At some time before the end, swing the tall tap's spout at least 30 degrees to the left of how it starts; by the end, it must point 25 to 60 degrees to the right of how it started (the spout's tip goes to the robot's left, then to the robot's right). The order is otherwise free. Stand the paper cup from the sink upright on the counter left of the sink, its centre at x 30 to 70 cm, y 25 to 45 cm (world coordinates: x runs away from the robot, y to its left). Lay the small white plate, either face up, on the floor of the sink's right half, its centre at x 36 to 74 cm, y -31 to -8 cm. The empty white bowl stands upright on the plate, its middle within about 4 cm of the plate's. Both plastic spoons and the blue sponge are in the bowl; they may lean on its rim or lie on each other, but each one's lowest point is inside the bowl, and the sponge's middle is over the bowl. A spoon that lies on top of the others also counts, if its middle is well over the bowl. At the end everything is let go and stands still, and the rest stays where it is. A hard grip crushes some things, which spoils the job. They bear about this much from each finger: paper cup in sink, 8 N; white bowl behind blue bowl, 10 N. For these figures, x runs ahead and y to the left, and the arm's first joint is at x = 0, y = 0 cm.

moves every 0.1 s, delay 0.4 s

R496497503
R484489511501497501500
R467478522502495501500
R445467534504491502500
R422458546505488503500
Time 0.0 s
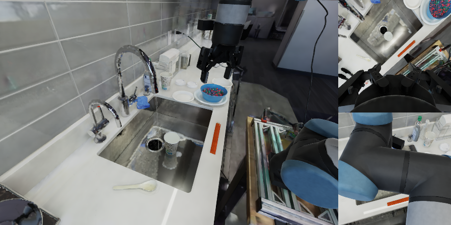C537 R540555360500600499591500542085

R402454554506485504500
R385455558507483505500
R407467545506487504500
R400473544506486504500
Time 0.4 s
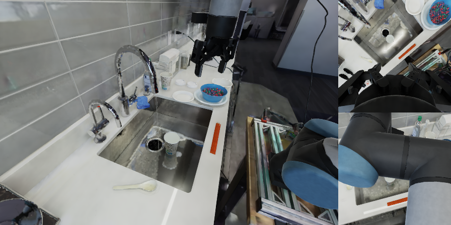C537 R531548366499600501589500546085

R395479541506486504500
R389484539506485504500
R390489534506485504500
R402495527505487503500
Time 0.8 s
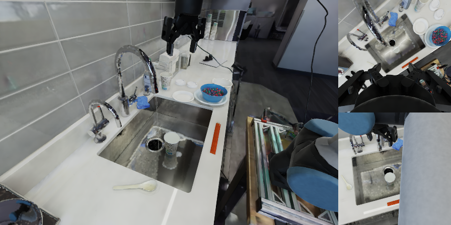C537 R506538378494600506582501557085

R424499519504490502500
R450501511503494501500
R470503506502496501500
R485503503
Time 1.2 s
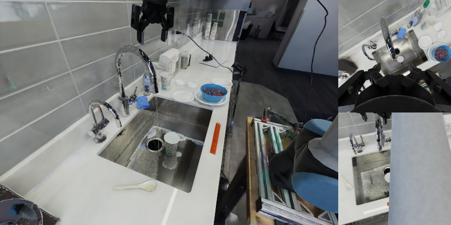C537 R481533388490599511575501566085

R492503501
R496503500
R498503500
R499502500
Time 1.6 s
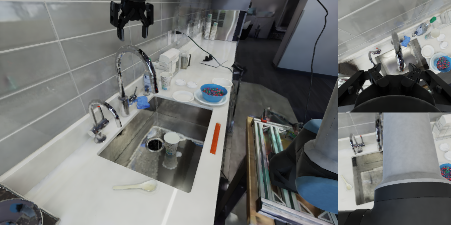C537 R470533390488598512572500570085

hold
hold
hold
hold
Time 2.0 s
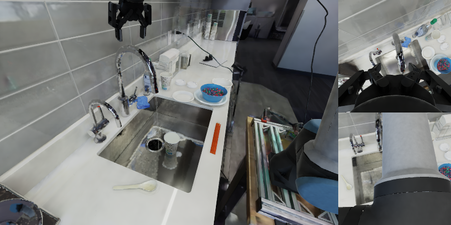C537 R468533390487598513571500570085

hold
R502506500500499500500
R503512501500497500500
R503517502500496500500
R504520503500495500500
R505522503500494500500
R505523504500494500500
R506523504500494500500
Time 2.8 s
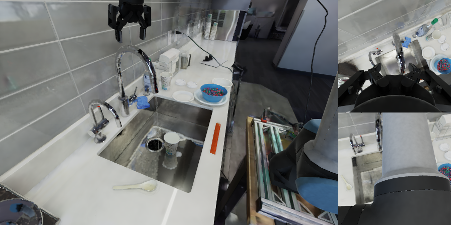C537 R468535390488598513570500571085

R505517503500496500500
R500512498500503500500
R494508493500510500500
R492505491500513501500
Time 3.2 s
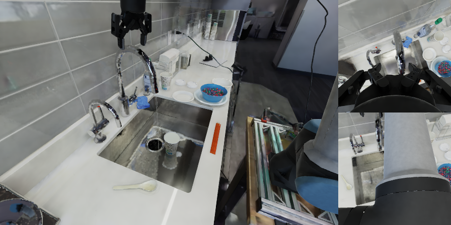C537 R469541391487598512566500575085

R488504489500517500500
R486502487500518501500
R484501487500519500500
R483501486500520500500
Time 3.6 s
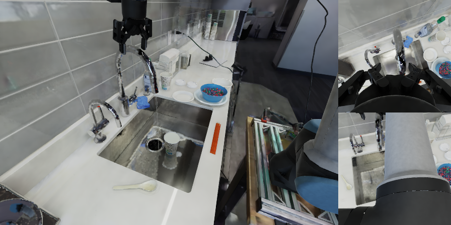C537 R469544391488599512568499573085

R481501486499520500500
R481501487499520500500
R480501487500520500500
R479501488500521500500
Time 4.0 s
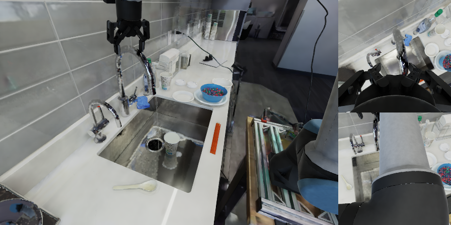C537 R465545388489598514579500562085

R479501489500520500500
R478501490500521500500
R477501491500521500500
R478501492500520500500
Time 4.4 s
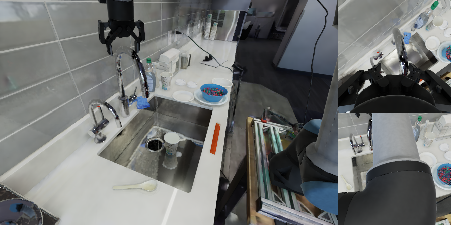C537 R461545385492598515587500550085

R477501493500520500500
R478501494500520500500
R478501495500519500500
R483501496500516500500
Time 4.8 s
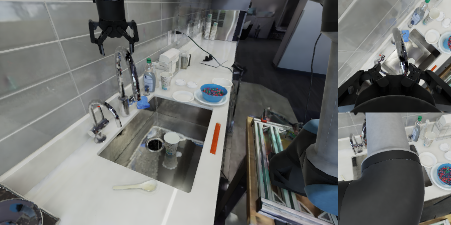C537 R455545382495598517595500532085

R488495497500510500500
R494489499500506500500
R498483499500502500500
R501480500
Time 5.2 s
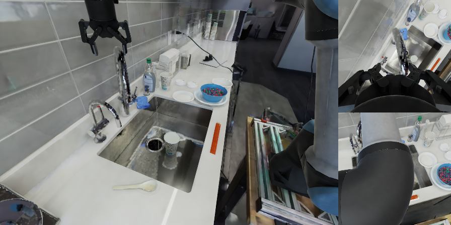C537 R450545381497598517599500516085

R502478500500499500500
R502477500
R503476500500498500500
R502481501
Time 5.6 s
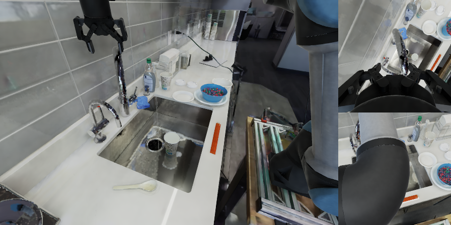C537 R449542381498598518599500512085

R502487501
R501493501
R501497501
hold
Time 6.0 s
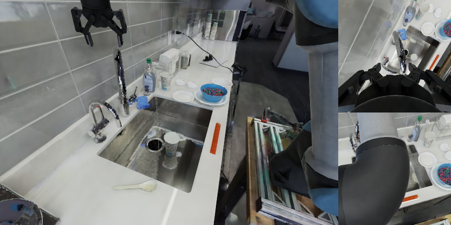C537 R449537380498598518599500513085

hold
hold
hold
R501500501499498500500
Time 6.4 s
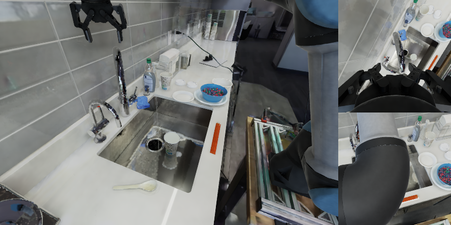C537 R449534380498598518599500514085

R502501501499495500500
R503501502499492499500
R504501502499489499500
R505500503498486499500
R507499503498482499500
R508499504498479499500
R509498504498476499500
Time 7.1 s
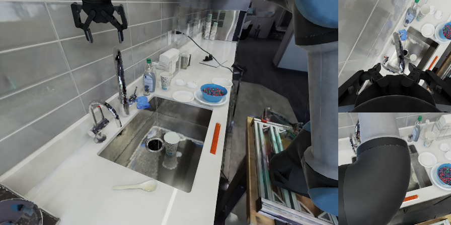C537 R450535381498599516598499518085

R510499504498474499500
R511499505497471499500
R512499505497469499500
R513499505497467500500
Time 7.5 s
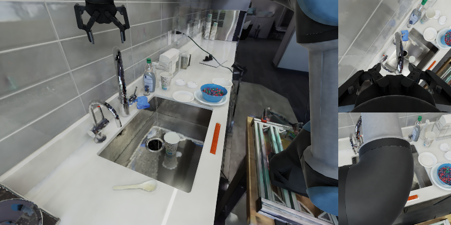C537 R451535382497599514594499533085

R514499505498465500500
R514499505498463501500
R515499506498462501500
R515499506498460502500
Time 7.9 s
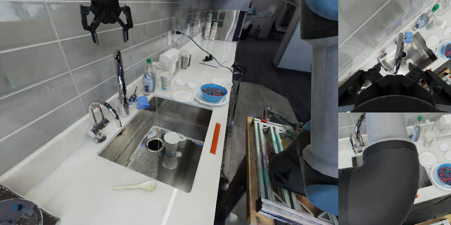C537 R454536384495599510583499555085

R515499505499460502500
R515499505499459503500
R515499505500458504500
R516499505500458504500
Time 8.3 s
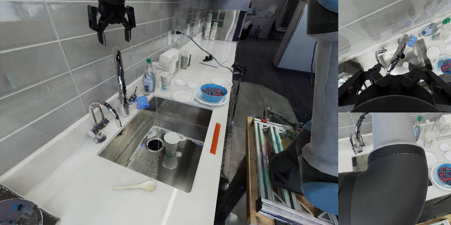C537 R457536385492600506562500578085

R516499504501458505500
R516499504501458505500
R515499503501459506500
R515499503502459506500
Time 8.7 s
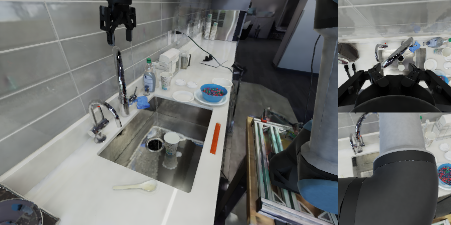C537 R461536387488599501532502595085

R515499503502460507500
R514499503503461507500
R514499503503463507500
R513499502504464507500
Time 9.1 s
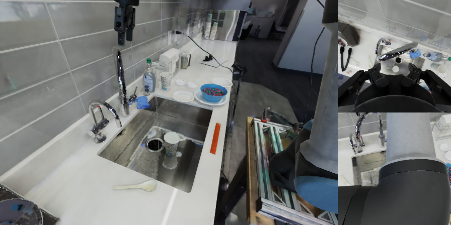C537 R464536388485599497497503600085

R513499502504466507500
R512499501504468507500
R511499501504470507500
R510498501504473507500
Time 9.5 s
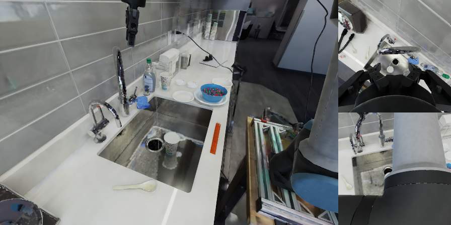C537 R467537389481598493465500594085

R509498500504475507500
R508498500503478506500
R507499500503481505500
R506499500503484504500
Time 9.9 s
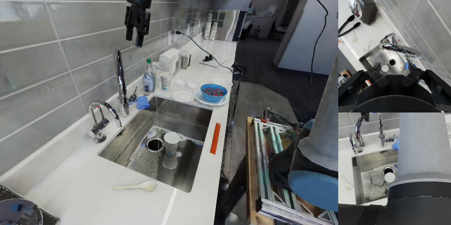C537 R470537389478597491444495583085

R505499500502488504500
R504499499502491503500
R503498499501495502500
R502498499501497501500
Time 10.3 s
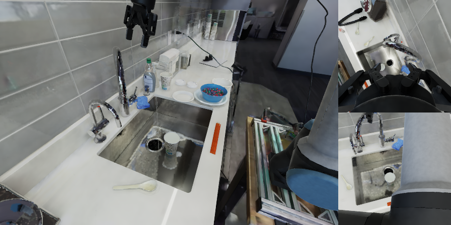C537 R472537390475596488428490569085

R501498499
R501499499
hold
hold
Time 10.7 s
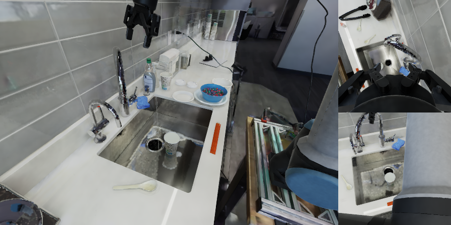C537 R473537390474596488424487564085

hold
hold
hold
hold
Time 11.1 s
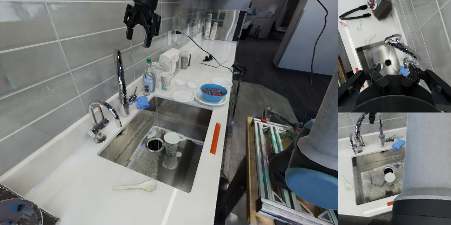C537 R473536389474596488423487563085

R500504501
R500516506499497498500
R501534512497493496500
R502557521494488494500
R506582528491484492500
R511604533488479491500
R517622535485476491500
R515599527487480493500
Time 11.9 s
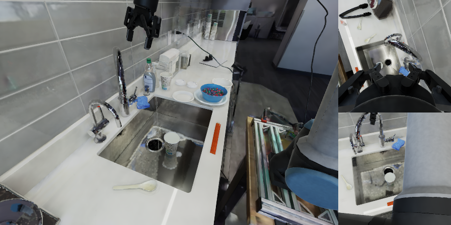C537 R473541391476596486421489561085

R521609526484479494500
R528618523481477495500
R524595517484482496500
R531607514481480498500
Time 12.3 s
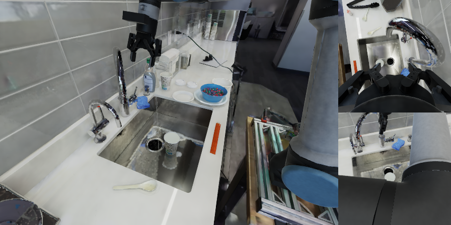C537 R475565399486596474411500547085

R538614510478478499500
R546625506475477502500
R539601503479481502500
R543601498477482504500
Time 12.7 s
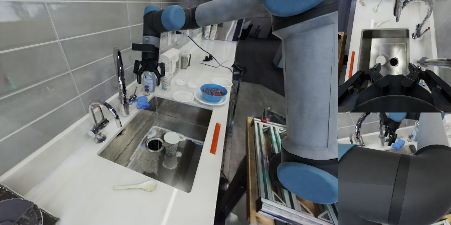C537 R481589404496592460405509530085

R545598493476483505500
R548598488475484507500
R548594484475485508500
R545583482477487509500
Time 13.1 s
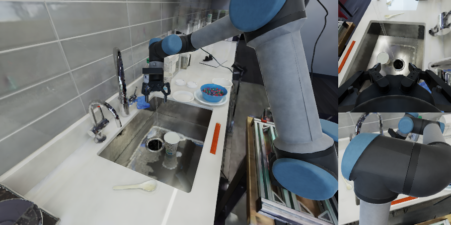C537 R490616406504583444401512511085

R538568483480490508500
R529550486485493506500
R519532490490496504500
R511519493494498502500
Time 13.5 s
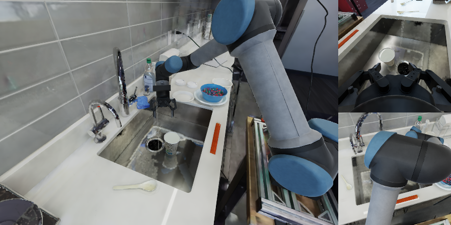C537 R501638403508571430400507495085

R506511496496499501500
R503506497
R502504498
R501503499
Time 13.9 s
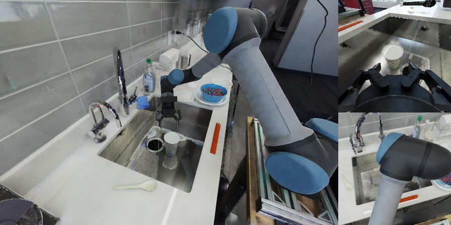C537 R507649401509563423401501489085

R501502500
hold
hold
hold
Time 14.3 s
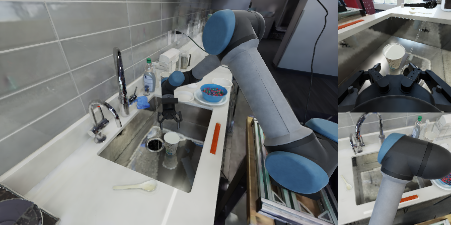C537 R509650400509562422401500489085

hold
hold
hold
R501509486
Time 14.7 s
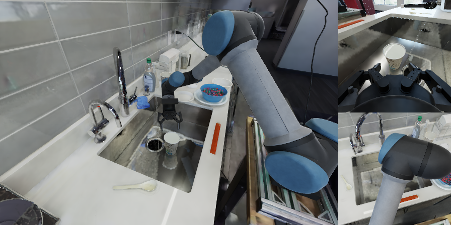C537 R509651400509561421401500489085

R505526458
R508533444
R507529449
R505519463
R503510478
R501504489
R500501494
R500499497
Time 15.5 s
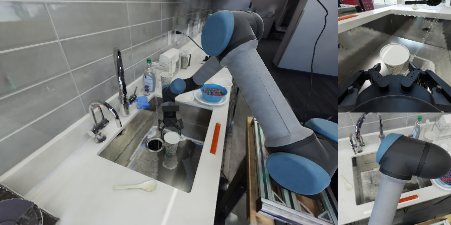C537 R510658388509561421401500489085

R499499498
hold
hold
hold
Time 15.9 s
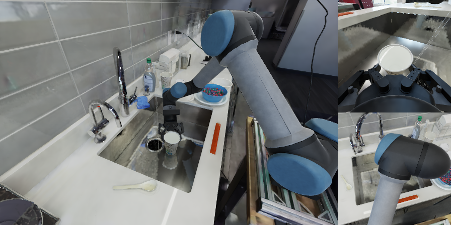C537 R511660386509561421401500489085

hold
hold
hold
R500500501500500500493
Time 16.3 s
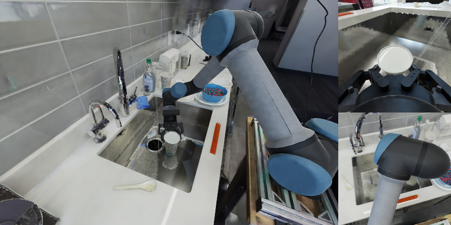C537 R511659385509561421401500489085

R500499501500500500493
R500499501500500500493
hold
R501498499
R501496497
R501495495
R501494493
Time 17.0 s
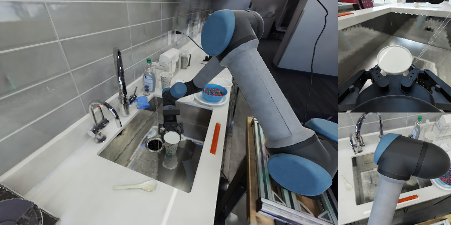C537 R511659385509561421401500489078

R501490494
R501485494
R501481495
R501478496
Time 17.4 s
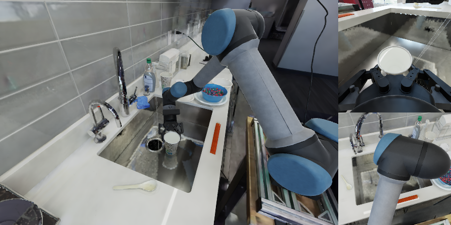C537 R511658385509561422401500489078

R501476496
R501477496
R501482497
R500488497
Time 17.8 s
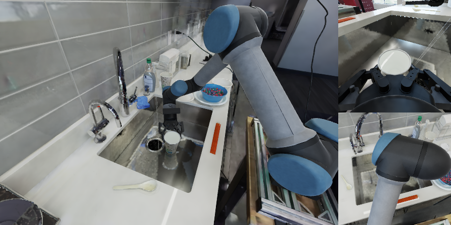C537 R511655384509561422401500489078

R500494498
R500497498
R500499498
R500499498
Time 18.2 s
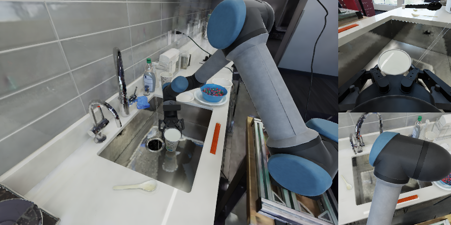C537 R511650384509561422401500489078

R500500498
hold
hold
hold
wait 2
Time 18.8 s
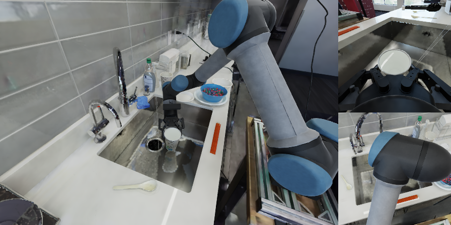C537 R511649384509561422401500489078

hold
R494489489
R478460458501501500500
R463423412
R466428418
R465403380
R476426406
R482411379499500500500
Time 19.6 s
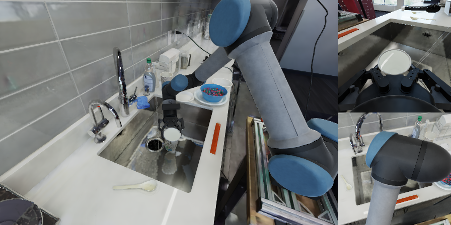C537 R508644378509562422401500489078

R490433407
R497428393
R503439406498500500500
R504455429
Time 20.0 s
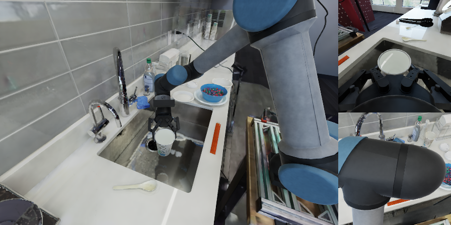C537 R500623353508562422401500490078

R504471453
R503484475
R502492488
R501496495
